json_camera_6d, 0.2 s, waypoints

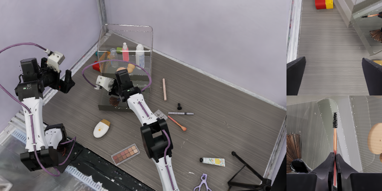R -120 -39 1344, -46 -17 87, 29 -96 -4, 4. L -342 -75 1170, 44 -36 82, 86 44 -27, 89. Camera 1215, 0 -54 -84
{"right": {"position": [-0.120, -0.039, 1.344], "rotation": [-0.838, -0.234, -0.492, 0.288, -0.957, -0.035], "gripper": 0.004}, "left": {"position": [-0.342, -0.075, 1.170], "rotation": [0.266, -0.825, -0.499, 0.857, 0.439, -0.269], "gripper": 0.089}}

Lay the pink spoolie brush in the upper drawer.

{"right": {"position": [-0.127, -0.028, 1.359], "rotation": [-0.843, -0.209, -0.496, 0.261, -0.965, -0.037], "gripper": 0.000}, "left": {"position": [-0.342, -0.075, 1.170], "rotation": [0.267, -0.825, -0.499, 0.857, 0.440, -0.269], "gripper": 0.089}}
